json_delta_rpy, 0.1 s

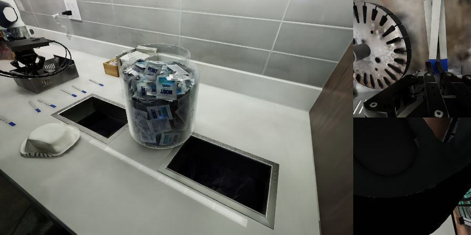R 491 444 26, -1 0 -100, -100 5 1, 9. Camera 224 -541 395, 66 43 -61, 56 -83 3

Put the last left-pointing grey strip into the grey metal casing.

{"arm": {"position": {"x": 0.0, "y": -0.1, "z": 0.4}, "grip": 0.00}}
